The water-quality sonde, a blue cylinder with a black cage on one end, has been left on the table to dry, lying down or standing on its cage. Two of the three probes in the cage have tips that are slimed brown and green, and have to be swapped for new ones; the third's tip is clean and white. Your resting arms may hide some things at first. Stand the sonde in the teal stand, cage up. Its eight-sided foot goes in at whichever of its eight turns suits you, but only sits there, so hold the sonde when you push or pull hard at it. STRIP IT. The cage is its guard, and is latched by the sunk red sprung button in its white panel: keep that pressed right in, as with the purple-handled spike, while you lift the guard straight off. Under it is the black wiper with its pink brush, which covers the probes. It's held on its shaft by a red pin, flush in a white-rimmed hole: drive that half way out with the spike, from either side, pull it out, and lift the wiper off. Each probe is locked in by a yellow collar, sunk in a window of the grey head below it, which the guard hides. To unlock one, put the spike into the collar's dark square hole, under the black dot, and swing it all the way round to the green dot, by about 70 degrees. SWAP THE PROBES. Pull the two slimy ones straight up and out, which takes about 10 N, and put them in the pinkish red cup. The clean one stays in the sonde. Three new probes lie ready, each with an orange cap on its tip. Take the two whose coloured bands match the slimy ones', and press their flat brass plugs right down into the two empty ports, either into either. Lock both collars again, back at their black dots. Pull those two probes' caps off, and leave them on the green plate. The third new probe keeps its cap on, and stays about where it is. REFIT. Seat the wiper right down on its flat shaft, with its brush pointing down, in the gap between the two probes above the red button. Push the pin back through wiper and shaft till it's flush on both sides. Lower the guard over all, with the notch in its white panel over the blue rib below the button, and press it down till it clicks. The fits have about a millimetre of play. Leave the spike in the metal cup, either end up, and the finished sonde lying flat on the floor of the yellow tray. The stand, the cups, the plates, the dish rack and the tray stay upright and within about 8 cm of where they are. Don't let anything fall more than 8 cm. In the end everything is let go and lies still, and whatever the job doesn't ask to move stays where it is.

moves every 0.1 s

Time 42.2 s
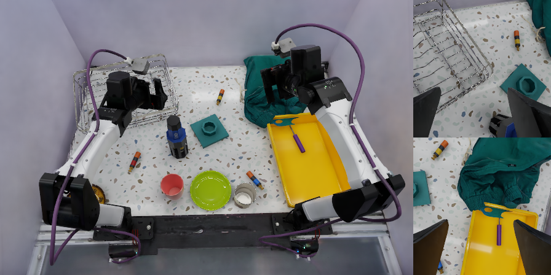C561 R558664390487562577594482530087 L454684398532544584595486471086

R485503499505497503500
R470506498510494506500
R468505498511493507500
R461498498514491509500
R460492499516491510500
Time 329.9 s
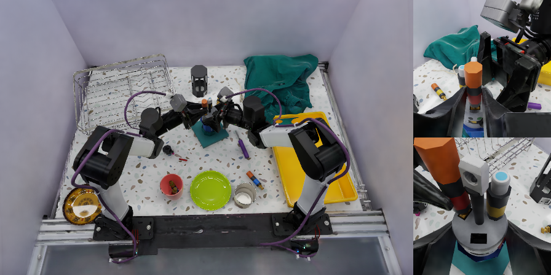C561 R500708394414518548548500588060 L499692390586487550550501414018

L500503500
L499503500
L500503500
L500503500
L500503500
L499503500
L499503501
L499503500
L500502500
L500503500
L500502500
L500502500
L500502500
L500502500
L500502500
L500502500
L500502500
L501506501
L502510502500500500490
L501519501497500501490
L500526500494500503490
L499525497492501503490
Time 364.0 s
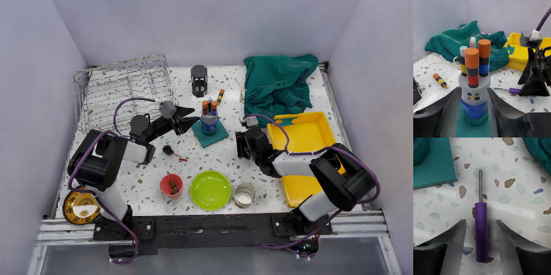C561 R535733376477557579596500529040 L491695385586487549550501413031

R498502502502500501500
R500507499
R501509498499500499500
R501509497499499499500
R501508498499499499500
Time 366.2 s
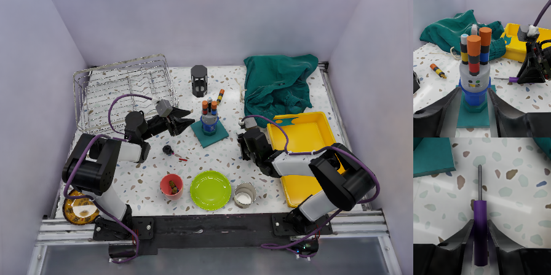C561 R536735374477563574594496532017 L485697384589496546546498411031

R501480498491482489490 L474498486494512510500
R500482501491478489490 L478491491497509508500
R501483503491476489490 L487490497500505505500
R500483503491474490490 L494489500502503502500
R499483503491473491490 L499492500
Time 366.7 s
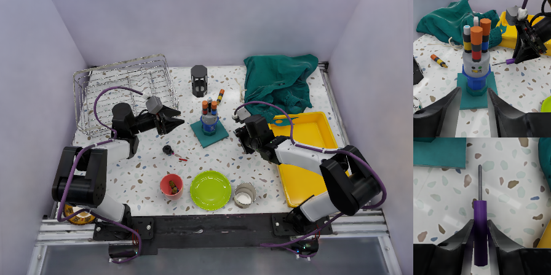C561 R536729375470573562584489553017 L478695382591503541541498409031

R499483504491473493490 L500493500
R499485503490472494490 L500493501
R500487501490471495490 L500493501
R500486500490470497490 L500493501
R499484500491470499490 L500493501
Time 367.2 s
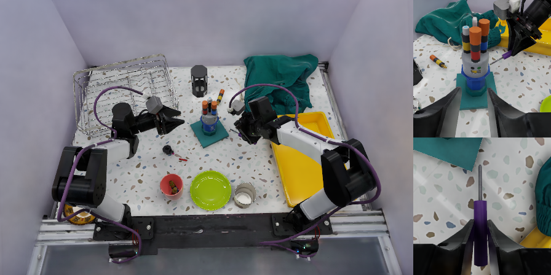C561 R535723379460581544564490576017 L478695382592503540540499408031

R498483501492470502490 L500494501
R497482500492470504490 L500496500
R497481500493470507490 L500498500
R496479500494470509490
R496478500495470512490
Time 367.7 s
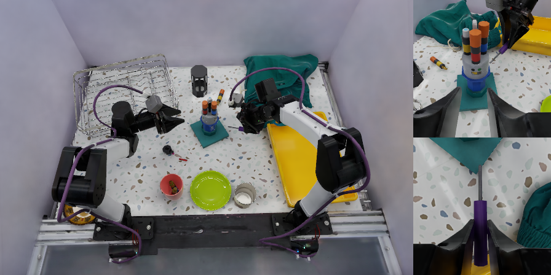C561 R535717383448582524539497592017 L478694382592503539539500408031

R495477500496471514490
R495476500498472517490
R494474500499473519490
R494473501501475522490
R493471503503477524490
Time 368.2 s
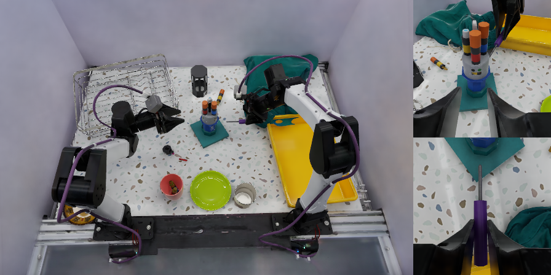C561 R535711388433573507512501599017 L478694382592503539539500408031

R493475505504482524490
R493478506505486522490
R492481504504490519490
R490485501502494514490
R489488499500496510490
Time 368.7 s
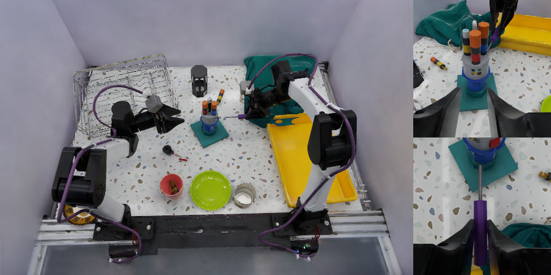C561 R534708392422562501499497600017 L478694382592503539539500408031

R489491498499498508490
R489494499499499507490
R487495499499499506490
R486497498498499506490
R488497496497499506490
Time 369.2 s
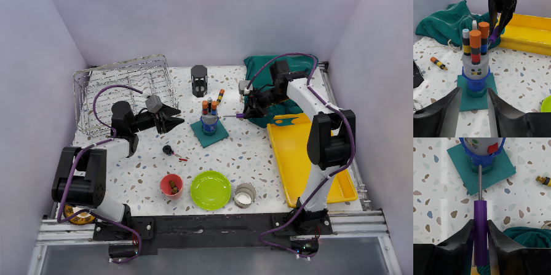C561 R533708392421562502499496600017 L478694382592503539539500408031

R491497496497500505490
R494497496496500505490
R494497495496500505490
R495497495497500505490
R495497495497500505490
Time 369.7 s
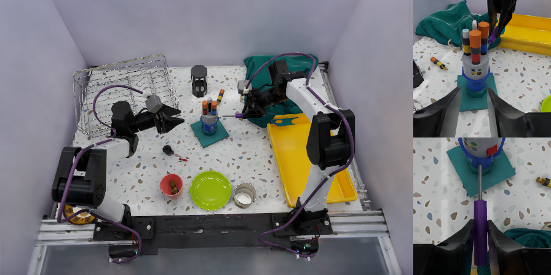C561 R532708392421561502499496600017 L478694382592503539539500408031

R495497495497499505490
R495497495498499504490
R497498496498499503490
R498500497
R499500498
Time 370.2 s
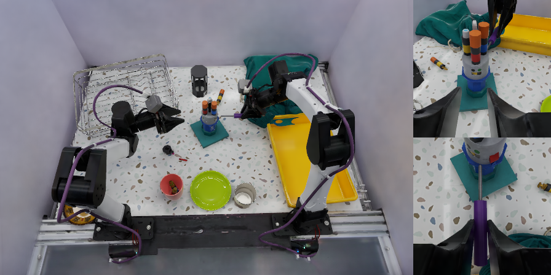C561 R531707392419558500499498600017 L478694382592503539539500408031

R500501498
R501502499
R501502499
R501502499
R501501499
hold
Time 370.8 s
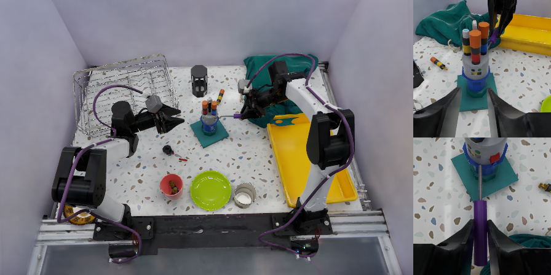C561 R530708391418558500499499600017 L478694382592503539539500408031

hold
hold
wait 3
R498500501
R495500501
R492500501
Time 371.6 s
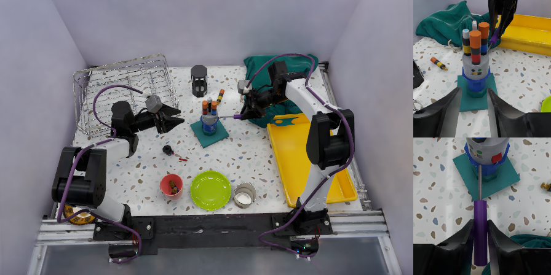C561 R530708391418558499499500600017 L478693382592503539539500408031

R492500501
R495500503
R498500505
R500501505503501500490
R500501505503501500490
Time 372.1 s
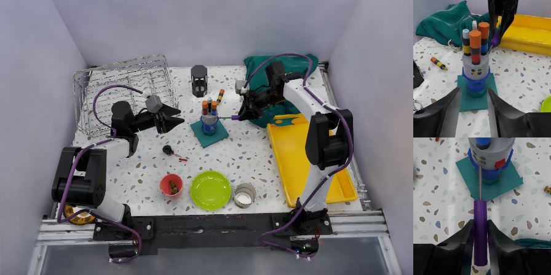C561 R528708390418558498498501600017 L478693382592503539539500408031

R500501505503501500490
R500499505
R500498504
R500498502
hold
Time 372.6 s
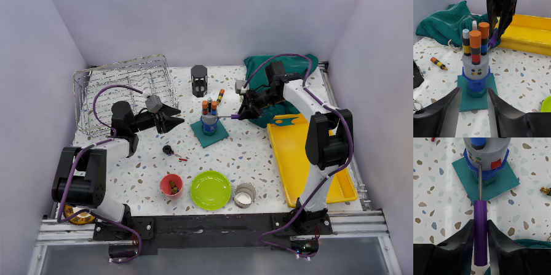C561 R528708391418557499499499600017 L478693382592503539539500408031

hold
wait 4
R500498499
R500498499
R500498499
R500498499
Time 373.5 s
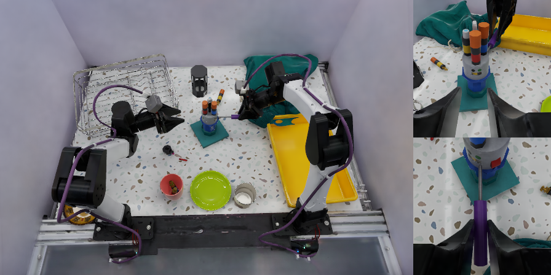C561 R528708391418558500499499600017 L478693382592503539539500408031

hold
hold
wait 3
R498501500
R495501501
R493501500
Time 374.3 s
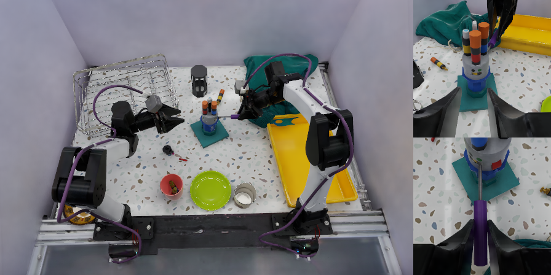C561 R527708391418558499499499600017 L478693382592503539539500408031

R492501500
R495501502
R498500503
R499499504
R499499503
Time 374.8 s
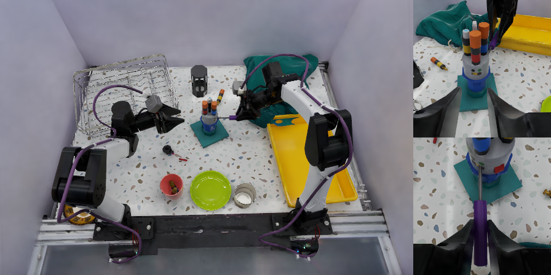C561 R526708390419558499499500600017 L478693382592503539539500408031

R499499503
R499499503
R499499503
R499500502
hold
hold
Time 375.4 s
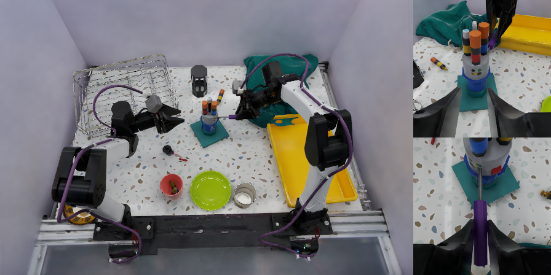C561 R526708391418558500499499600017 L478693382592503539539500408031

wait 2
R497500501
R494500502
R491500501
R490500501
R493500501
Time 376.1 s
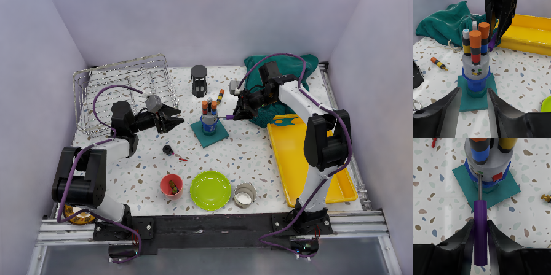C561 R523708391418558499498499600017 L478693382592503539539500408031

R497500501
hold
hold
R499499504500506500490
R498497508501512500490
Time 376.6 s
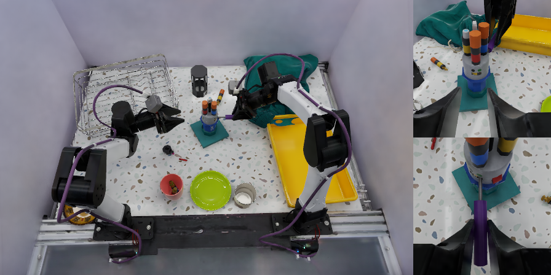C561 R523708390418558501501500600017 L478693382592503539539500408031

R497496506501517500490
R496493506503521501490
R497493505503522501490
R497494505503523502490
R497494505502523502490
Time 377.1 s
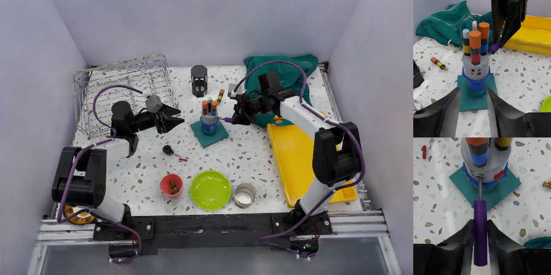C561 R522708387421559518522500597017 L478693382592503539539500408031

R497495504502523502490
R497495504502523502490
R498496504501524502490
R498496504501524502490
R498496504501524501490
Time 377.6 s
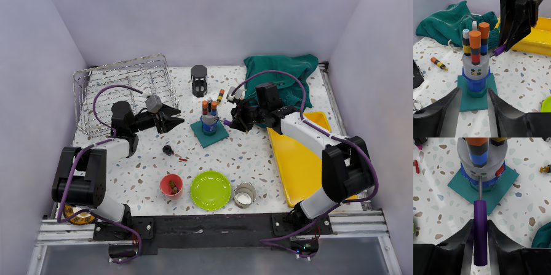C561 R521708383428559536545500589017 L478693382592503539539500408031

R498497504501524501490
R498497504501525501490
R499498504502525501490
R499498504502525501490
R499498505502525501490
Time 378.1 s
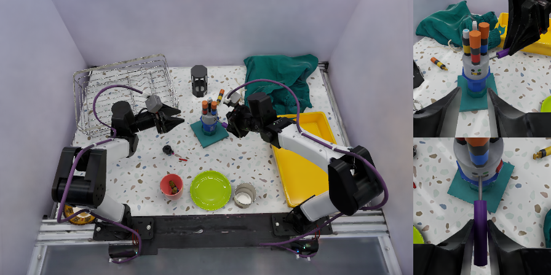C561 R519708380439559552565500576017 L478693382592503539539500408031

R500498505501525501490
R500499505501526501490
R500499504502526501490
R500499504502526501490
R501499504502526501490
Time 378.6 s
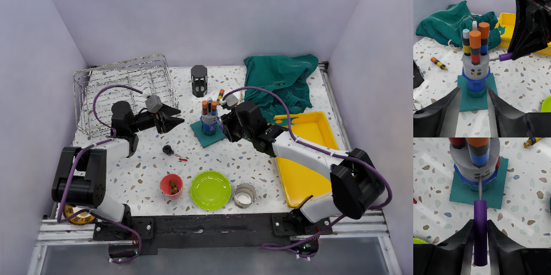C561 R516708377453559565581500559017 L478693382592503539539500408031

R501499504502526501490
R501500504501526501490
R501500505501526500490
R501500505501526500490
R502500505501527498490
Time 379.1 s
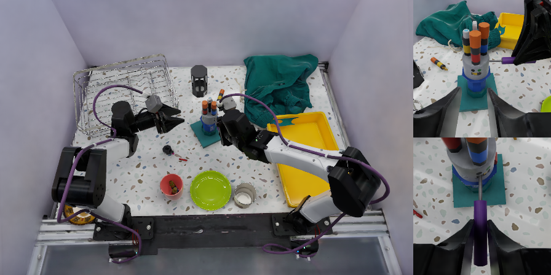C561 R513708375467558575592501539017 L478693382592503539539500408031

R502500504500527498490
R502500505500522497490
R502500506501517497490
R502499506501513497490
R500499506501510497490
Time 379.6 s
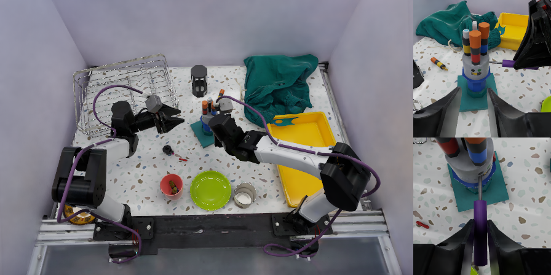C561 R511708374480559578597502523017 L478693382592503539539500408031

R499498506501509497490
R499498506501508497490
R499499506502507498490
R500499506502506498490
R500499506502506499490
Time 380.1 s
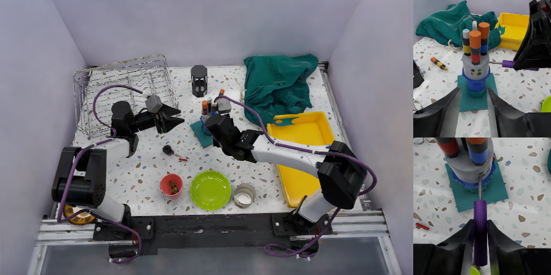C561 R510708374483559579598501521017 L478693382592503539539500408031

R500499506502506499490
R500499506502506499490
R500499506502505499490
R501499506501504500490
R500498506501503501490
